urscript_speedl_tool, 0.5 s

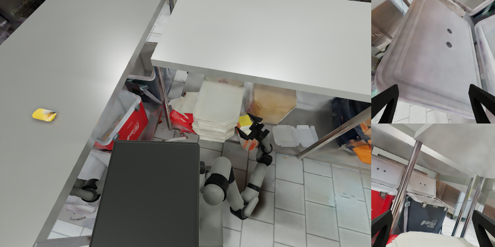R 280 871 475, -75 -44 49, 64 -32 69, 90. L -692 775 491, 10 30 95, 78 57 -26, 81. Camera 1449, -2 88 47, 100 2 0

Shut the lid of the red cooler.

speedl(in_tool([0.000, 0.000, 0.000, 0.00, 0.00, 0.00]), a=5) # right
rq_move(0) # right
speedl(in_tool([-0.047, -0.034, -0.008, 0.09, 0.02, -0.29]), a=5) # left
rq_move(23) # left
